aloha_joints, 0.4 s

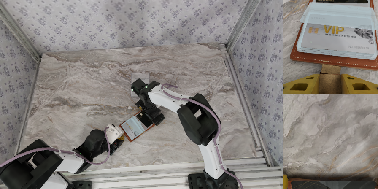R joints 36 124 88 -54 0 88, 322 -63 14, 0 1 -100, -78 -62 -1, 92. L joints -42 91 9 44 8 5, 221 86 15, 51 -61 -61, -77 -64 0, 20. Camera -40 -20 913, 47 -1 -88, -6 -100 -2
[-0.734, 1.582, 0.163, 0.767, 0.139, 0.086, 0.22, 0.637, 2.157, 1.535, -0.939, -0.006, 1.544, 0.99]

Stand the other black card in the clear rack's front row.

[-0.734, 1.582, 0.163, 0.767, 0.139, 0.086, 0.18, 0.637, 2.157, 1.535, -0.938, -0.006, 1.543, 0.92]
